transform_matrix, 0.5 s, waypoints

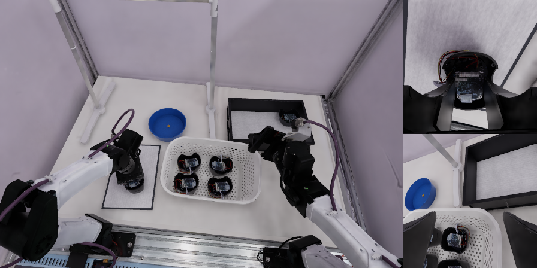R 327 -180 210, 95 20 -24, 9 -90 -42, 86. L 216 256 51, 32 12 -94, 39 -92 2, 35. Camera -128 1 874, 56 3 -83, 9 -100 3
right matrix: 0.303 0.087 0.949 0.327 -0.381 -0.901 0.205 -0.180 0.873 -0.424 -0.240 0.210; gripper: 0.086
left matrix: 0.864 0.387 0.323 0.216 0.370 -0.922 0.116 0.256 0.343 0.019 -0.939 0.051; gripper: 0.035

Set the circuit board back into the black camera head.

right matrix: 0.302 0.088 0.949 0.327 -0.382 -0.901 0.205 -0.180 0.873 -0.424 -0.239 0.211
left matrix: 0.877 0.370 0.307 0.216 0.353 -0.929 0.112 0.253 0.327 0.010 -0.945 0.048; gripper: 0.023
